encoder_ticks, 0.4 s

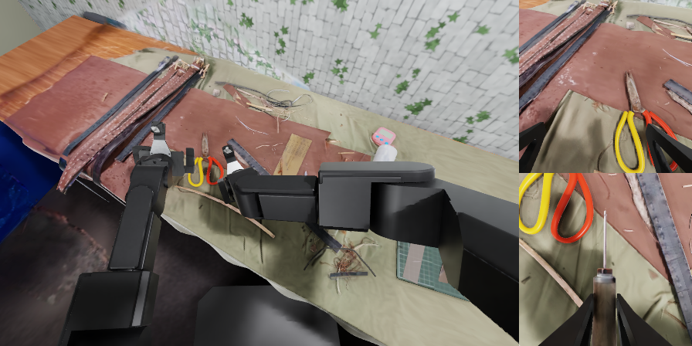R joints -42 1 93 -72 -69 -54 36, 517 85 65, 40 16 -90, 36 -93 -1, 23. L joints 5 -8 1 86 0 0 -35, 598 270 135, 82 9 -56, 2 -99 -13, 99. Torso joints 0. Base. Camera 216 25 665, 50 0 -86, -2 -100 0
1565,2059,3108,1229,1264,1429,2456,23,2101,1962,2056,3022,2045,2048,1653,99,0,0,0,2048

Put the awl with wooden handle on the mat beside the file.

1557,2118,3111,1132,1268,1367,2473,0,2101,1962,2056,3022,2045,2048,1653,99,0,0,0,2049
